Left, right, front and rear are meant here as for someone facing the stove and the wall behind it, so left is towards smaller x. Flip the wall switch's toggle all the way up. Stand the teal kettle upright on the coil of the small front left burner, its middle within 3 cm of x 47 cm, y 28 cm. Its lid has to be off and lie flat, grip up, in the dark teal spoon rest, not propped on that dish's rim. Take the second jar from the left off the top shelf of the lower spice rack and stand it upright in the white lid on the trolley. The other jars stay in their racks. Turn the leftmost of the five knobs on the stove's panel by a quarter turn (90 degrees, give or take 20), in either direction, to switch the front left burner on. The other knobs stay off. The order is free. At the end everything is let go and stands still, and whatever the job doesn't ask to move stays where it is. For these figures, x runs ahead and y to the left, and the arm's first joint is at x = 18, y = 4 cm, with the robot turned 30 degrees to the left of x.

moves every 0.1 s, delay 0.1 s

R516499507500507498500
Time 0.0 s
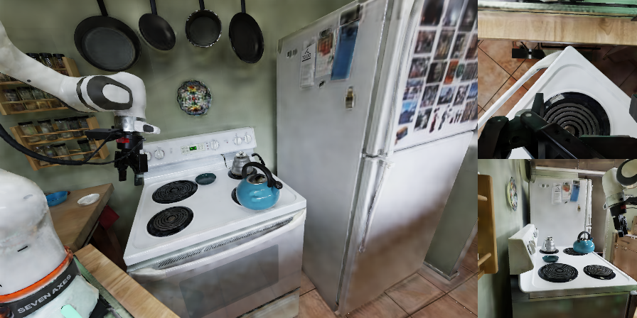C522 R407568376487595471413503549088e374458294

R532497514501515497500
R550496522501523495500
R563495526501528494500
R575495531500534493493
R582495536500537493493
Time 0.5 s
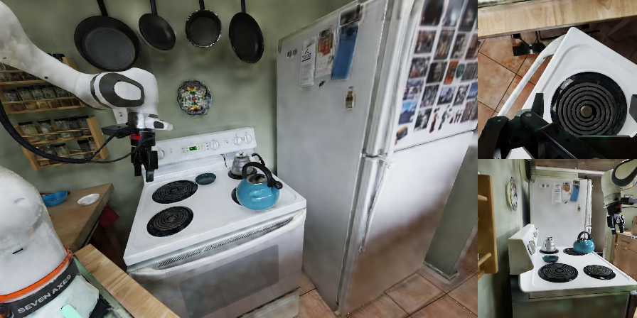C522 R422567382485596478429505570086e377457301

R587495539500539492491
R589496540499540492500
R590496540499541492494
R590496541499541492500
R591496541499541492495
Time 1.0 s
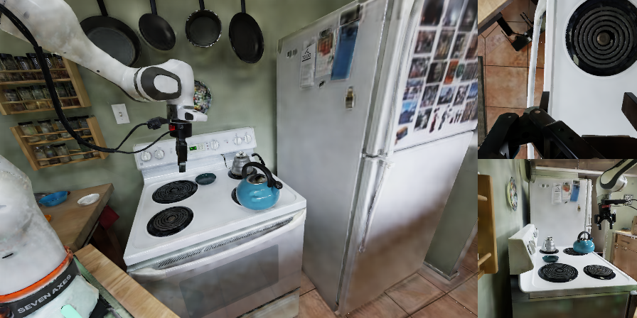C522 R453564395486598489473507596074e389455318

R591496541499541492500
R592496540500541492494
R592496540500541492500
R591498540500540493495
R591500540500539493500
